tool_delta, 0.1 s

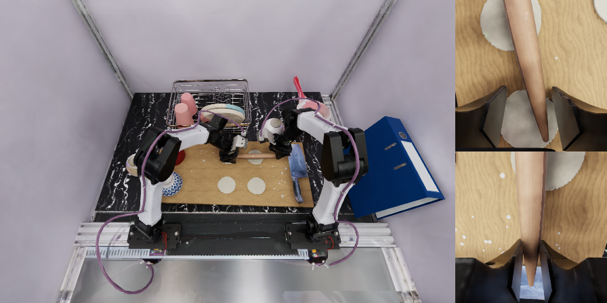R 213 799 450, -42 90 -9, -1 10 99, 21. L 28 818 457, 74 66 -12, -20 5 -98, 56. Camera 854, -1 86 51, 100 1 0

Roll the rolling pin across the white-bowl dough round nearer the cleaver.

R507487500502504502489 L509516501492505504499
